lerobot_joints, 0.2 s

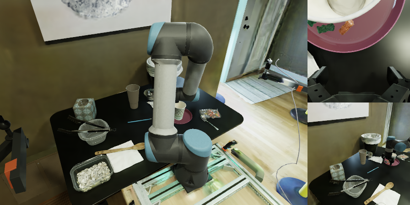R joints -212 -65 128 -153 -90 72, 458 -131 53, 0 0 -100, -97 25 0, 85. Camera -355 387 852, 72 -39 -58, -47 -88 1
{"j1.pos": -212.2, "j2.pos": -64.8, "j3.pos": 128.1, "j4.pos": -153.2, "j5.pos": -90.2, "j6.pos": 72.2, "grip.pos": 100}

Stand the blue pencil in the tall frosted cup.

{"j1.pos": -209.4, "j2.pos": -63.8, "j3.pos": 126.0, "j4.pos": -152.1, "j5.pos": -90.2, "j6.pos": 75.0, "grip.pos": 100}
